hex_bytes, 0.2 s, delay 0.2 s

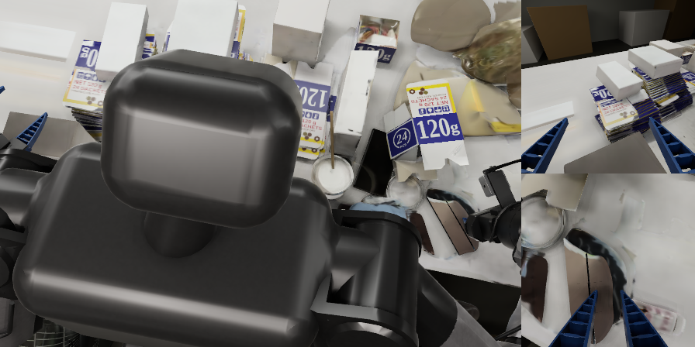R 462 1029 218, -11 94 32, 95 0 31, 29. L -458 840 399, 50 28 82, 85 1 -52, 101. Camera 1063, 0 95 30, 100 0 0

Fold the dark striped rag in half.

88780E68C7ED7F580473F800800800800800800000
